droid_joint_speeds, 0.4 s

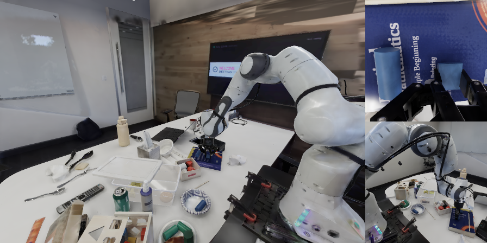R joints -35 52 8 -106 -28 153 -114, 531 -258 61, -7 -7 -100, -94 -33 9, 29. Camera 78 553 654, 62 -71 -34, -75 -67 3

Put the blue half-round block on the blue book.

[0.01, -0.01, -0.01, -0.02, -0.01, 0.03, 0.00, 1.00]
